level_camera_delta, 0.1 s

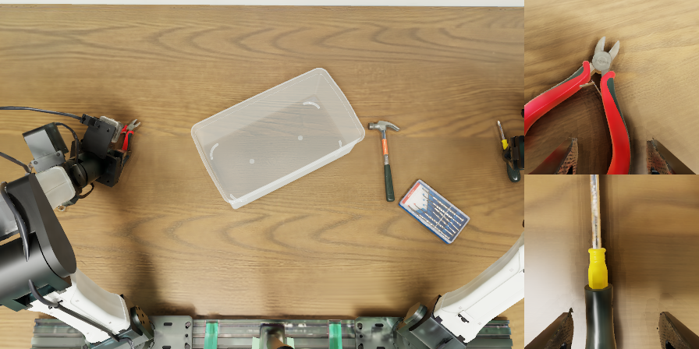R 552 874 333, -1 97 25, 100 -1 7, 51. L -306 881 343, 28 75 60, 92 -2 -40, 43. Camera 903, 0 95 31, 100 0 0

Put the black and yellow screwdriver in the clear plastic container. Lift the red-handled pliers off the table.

R490509498498501503499 L502503500500500501499
